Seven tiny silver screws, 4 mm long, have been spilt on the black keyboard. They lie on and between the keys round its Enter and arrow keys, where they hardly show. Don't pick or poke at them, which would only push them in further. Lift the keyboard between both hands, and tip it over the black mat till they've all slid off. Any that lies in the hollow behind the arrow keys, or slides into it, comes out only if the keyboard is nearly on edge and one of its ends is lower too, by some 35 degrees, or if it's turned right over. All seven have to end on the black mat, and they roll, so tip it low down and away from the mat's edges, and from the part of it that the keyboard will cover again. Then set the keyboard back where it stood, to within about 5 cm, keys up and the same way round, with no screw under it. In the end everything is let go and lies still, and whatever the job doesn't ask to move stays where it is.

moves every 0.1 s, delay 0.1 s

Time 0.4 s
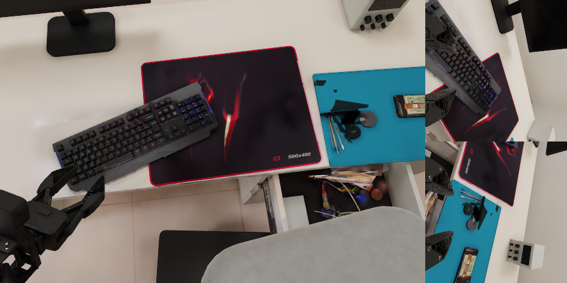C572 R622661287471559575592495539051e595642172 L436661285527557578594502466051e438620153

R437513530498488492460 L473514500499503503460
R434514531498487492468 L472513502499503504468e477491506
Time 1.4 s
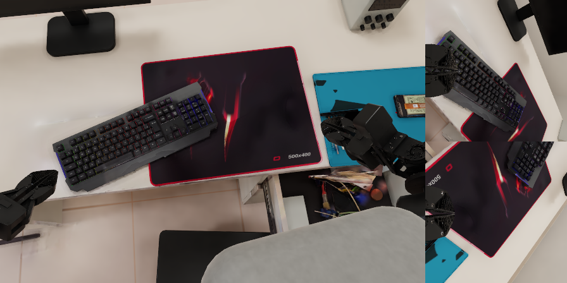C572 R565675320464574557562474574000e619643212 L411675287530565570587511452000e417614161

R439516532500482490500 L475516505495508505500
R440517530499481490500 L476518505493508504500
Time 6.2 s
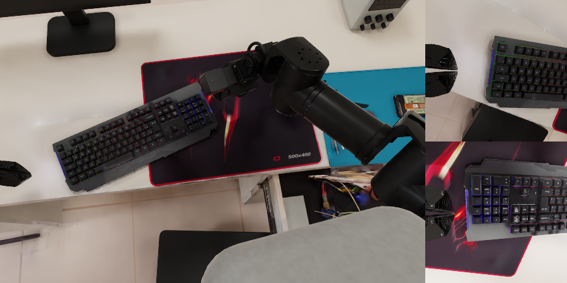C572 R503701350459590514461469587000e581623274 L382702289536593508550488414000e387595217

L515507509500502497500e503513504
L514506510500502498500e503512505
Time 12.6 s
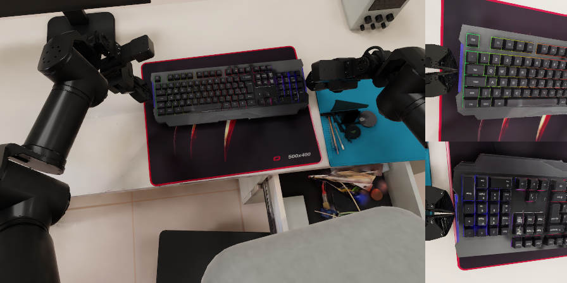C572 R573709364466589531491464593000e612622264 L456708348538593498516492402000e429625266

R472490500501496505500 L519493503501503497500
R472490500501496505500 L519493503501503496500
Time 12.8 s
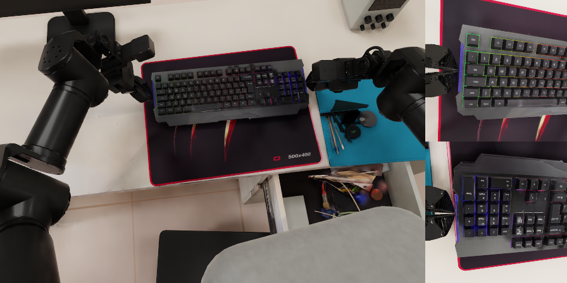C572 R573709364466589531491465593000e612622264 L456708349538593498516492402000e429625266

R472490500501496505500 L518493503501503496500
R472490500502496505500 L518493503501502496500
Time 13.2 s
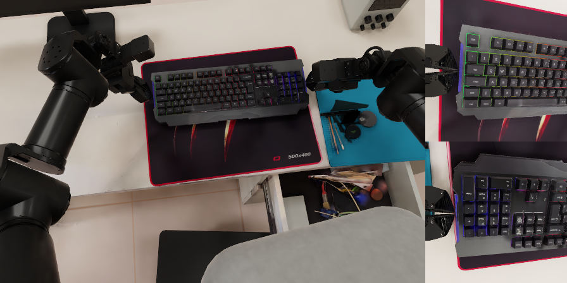C572 R573709364466589531491464593000e612622264 L456709348538593498516492402000e430625266

R473490500501496505500 L520493503501503496500
R473490500501496505500 L520493503501503496500
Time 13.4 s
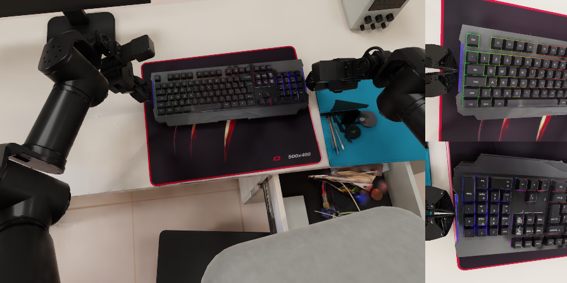C572 R573709364466589531490464593000e612622264 L456709349537593498516492402000e430625266

R473490501501497505500 L520493503501503496500
R473490501501497505500 L520493503501503496500
R473489500504496506500 L520492503504503497500
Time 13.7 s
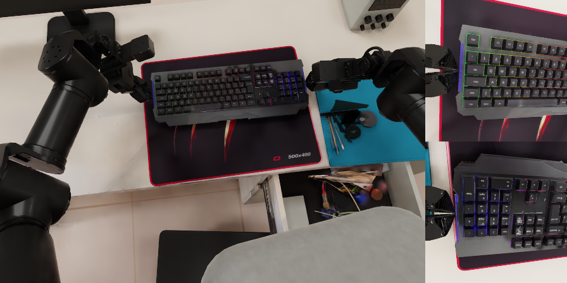C572 R573709364466589531491464593000e612622264 L456709348538593498516492402000e429625266

R473487500507496506500 L520491503507503497500
R473487497510496506500 L520490500510503497500
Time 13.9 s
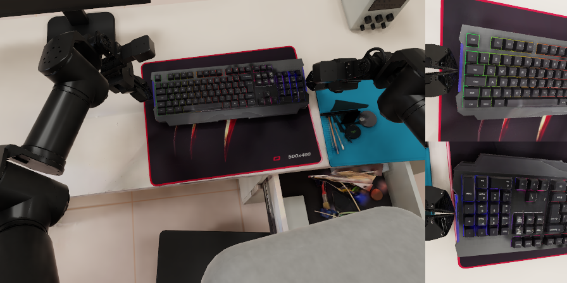C572 R573709364465588533491462592000e613622263 L456708349537593501516494401000e428626265

R472487496511496506500 L519490499512503498500
R472486494511496507500 L519488497512503498500
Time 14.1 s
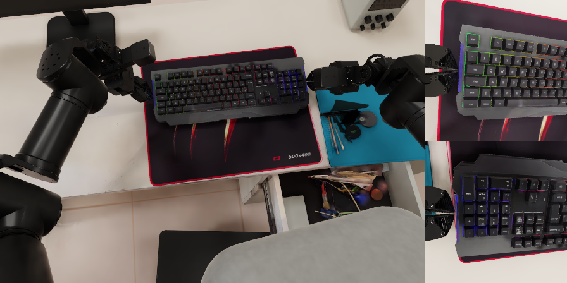C572 R573708364465585539491455589000e616623260 L456707349536593507516502401000e425627261

R473484494511496507500 L519487497511503498500
R473484494510496506500 L519487497510503498500
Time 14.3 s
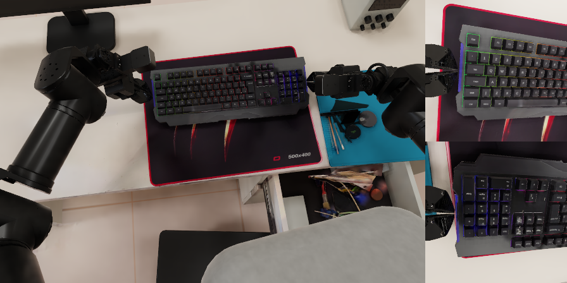C572 R573706364464581546492449585000e619624256 L456706349535592515516509402000e421629256

R473484495510496506500 L520488496509504498500
R473484495509495506500 L519489496509504498500
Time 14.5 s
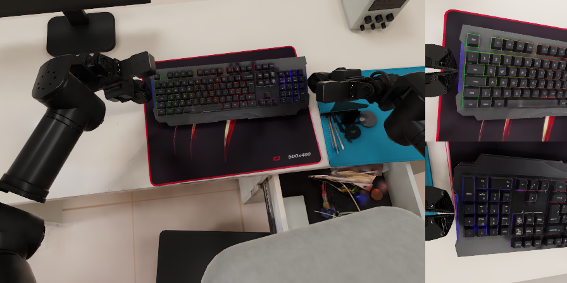C572 R573705363463579550492444583000e622624254 L456705348535592519516514402000e418630252

R473484494508495505500 L520489496509503497500
R473483493509496506500 L519488496509503498500
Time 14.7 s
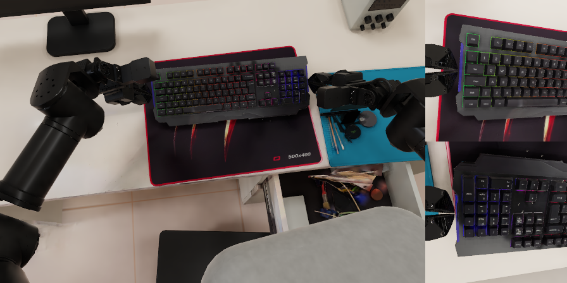C572 R573704363462575555493438578000e624624250 L457703348534590526516522404000e416630248

R473484493510496506500 L519488495509504498500
R474485491510496506500 L520487494510504498500
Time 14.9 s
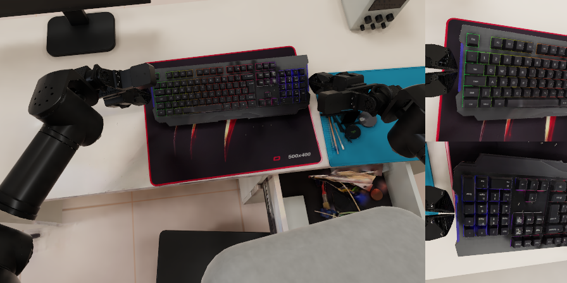C572 R573702362462571560493433574000e626624248 L456702347533589531516528405000e414631245

R474483491511496506500 L520488493511504498500
R474482489514496506500 L521486492514504498500
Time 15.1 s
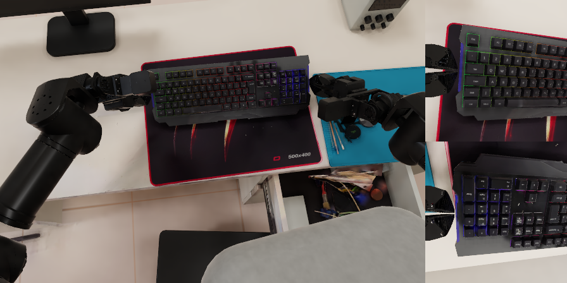C572 R573701362461566565494428569000e628625245 L456701347533587538515534407000e411631241

R474481488516495507500 L521485490516504499500
R475481484517495507500 L522483486518504499500
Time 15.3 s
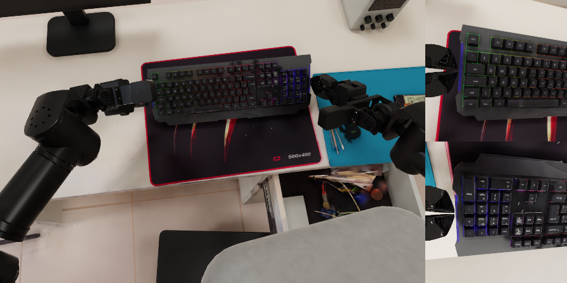C572 R573698361461558571495421561000e630625241 L456699346531583547515544412000e409631235

R476480482519496507500e503510477 L523483484519504499500
R475481480520496507500e500513477 L523483482520504499500
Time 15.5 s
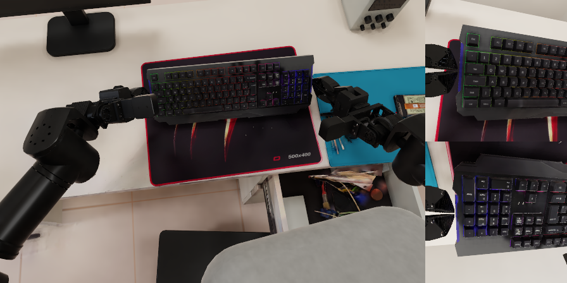C572 R573695359459547578496414550000e631626237 L457696345530576557514556418000e406630229

R477482479520496508500 L524483481521504499500
R477482479522495508500 L525483480523505499500
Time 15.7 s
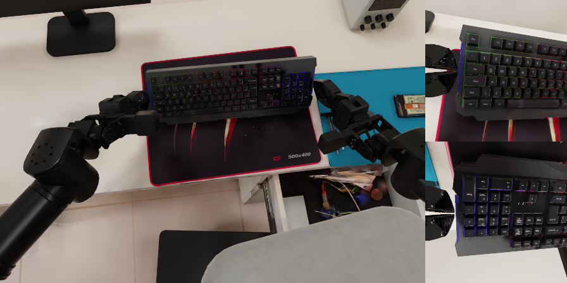C572 R573694357459538583497409540000e631627234 L457694343529570566513565425000e404630224

R478484478523495507500 L527484479523505499500
R478490476524495508500 L527487477525505500500
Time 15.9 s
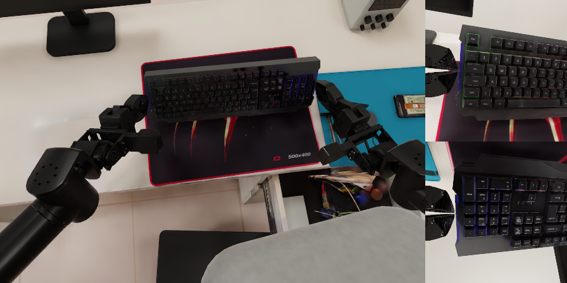C572 R573690355458522588499403524000e631629231 L457691341527558577512577437000e403629217

R477493474526495508500 L526488477527505500500
R477499472525495506500 L526495474526505498500
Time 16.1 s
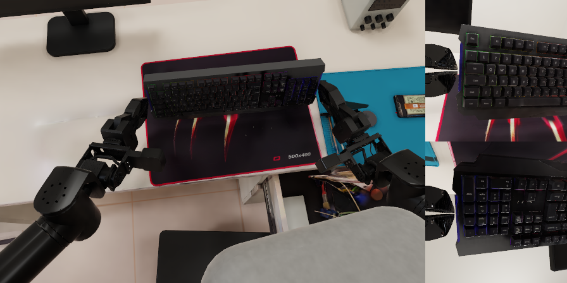C572 R574685352457499590503400500000e628633229 L458687338526539589508590458000e403629210

R474499472524495505500 L524499474525504498500
R474493475523494504500 L524497477523504498500
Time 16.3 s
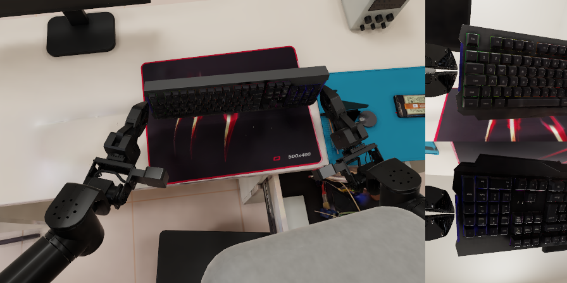C572 R575684348458480588504402480000e622638230 L458685334526521594507597477000e406632206

R474486479522494503500 L524492479521504497500
R474480483518494502500 L523488482518505496500
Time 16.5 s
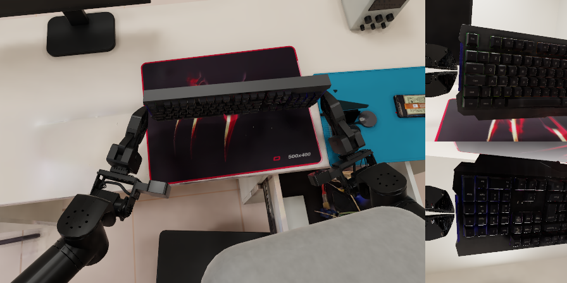C572 R575683345457469585505405468000e618641231 L458685332525509596506599490000e408634204

R473477484515494501500 L522487485515505496500
R473479484512494500500 L522489488513505495500
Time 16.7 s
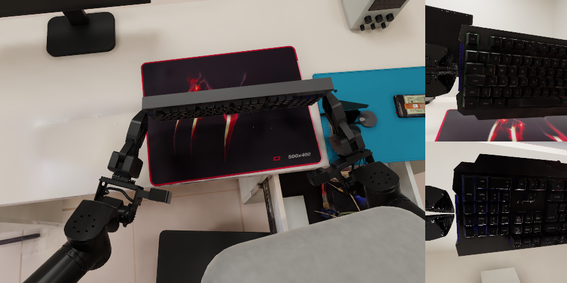C572 R574677342457455578505412453000e614642234 L458682328525493597507600505000e411637203

R473484485511494499500e489507499 L522492490512504494500
R473486485510494499500e489507498 L522497490510504495500
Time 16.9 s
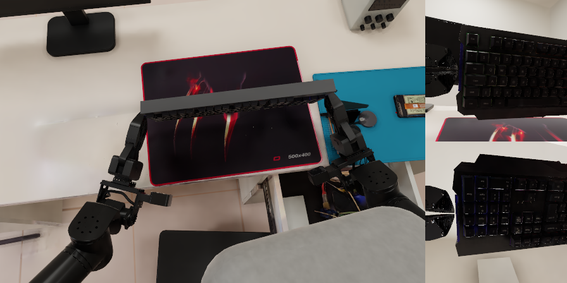C572 R574673340455450574503416446000e613643234 L457681327524484596508599514000e414639203

R476487486508494500500 L524499490509505495500
R477488486508494499500 L525499490509506494500
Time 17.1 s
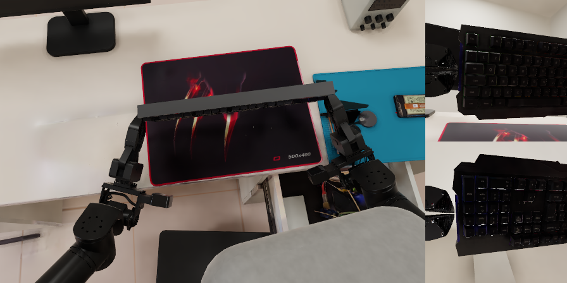C572 R573670339454446570503420440000e612643234 L457682326523478595510597521000e416641203

R476488487508494498500 L525498491509506494500
R477486488507494498500 L525496492508505495500
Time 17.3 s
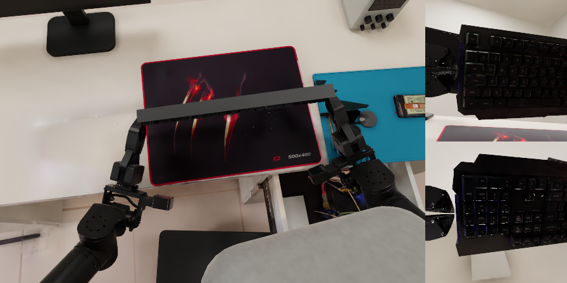C572 R572668337452443567501423436000e612643234 L456682325522472593512596526000e419643204

R477486488507494499500 L525494492508505495500
R478487487506494499500 L526493492507505495500
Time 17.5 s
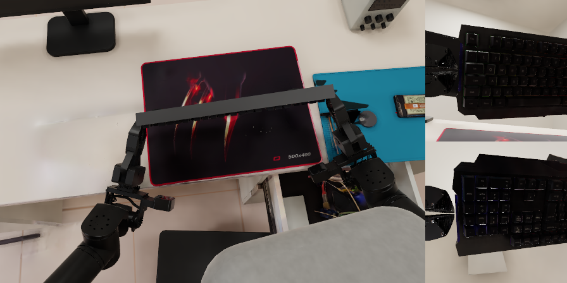C572 R572666337451441564500426433000e612643234 L456683324521467592513594531000e421645206

R478489488505494499500 L526494494506505495500
R479492489504494499500 L526494495505506496500
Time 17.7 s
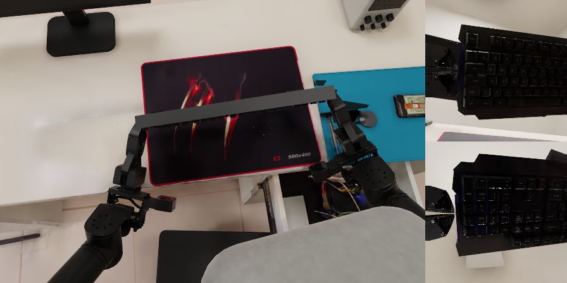C572 R571663336450439562500429430000e613643234 L456683323519463591515593534000e423646206

R479495489503495499500 L526494496504506497500
R479497491502495500500e494505495 L526494496503506497500
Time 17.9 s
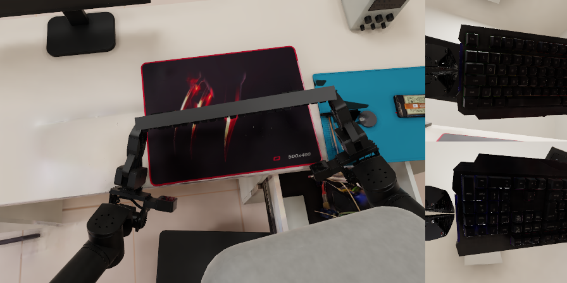C572 R571661335449438560499431428000e614642234 L456683322519461590515592536000e424647207

R480500491500495500500e494505496 L526494496503506497500
R481503492499495501500 L526493497502507497500
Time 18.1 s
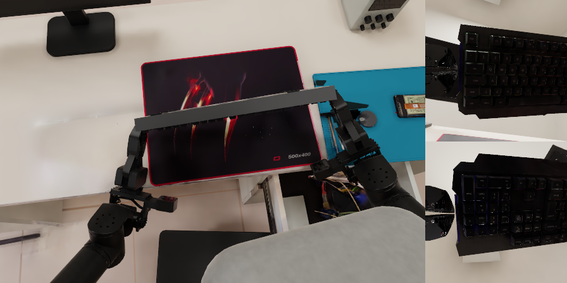C572 R571660335448438559499432427000e614643233 L456683322518461590516592537000e424647207

R480502492500495501500 L526492497502507497500
R480502492500495501500 L526492497502507497500
